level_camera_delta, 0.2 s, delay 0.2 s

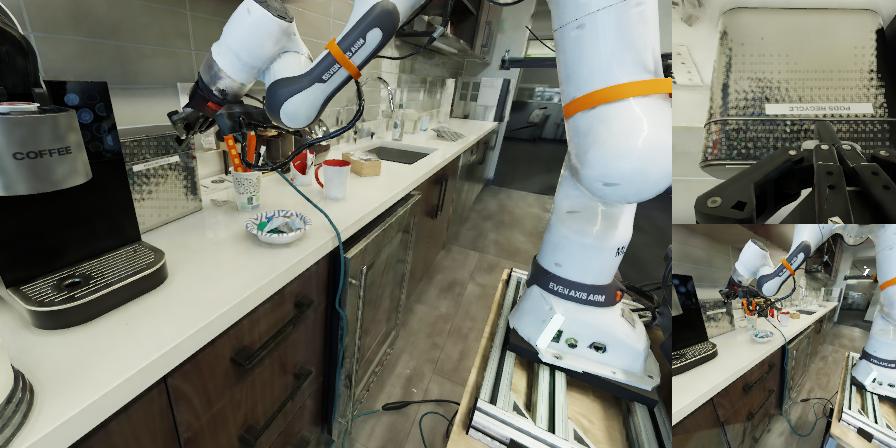R -329 137 720, -65 69 30, -42 -1 -91, 0. Camera 351, 2 41 91, 100 -5 0

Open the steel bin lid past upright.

R495495501501500501501
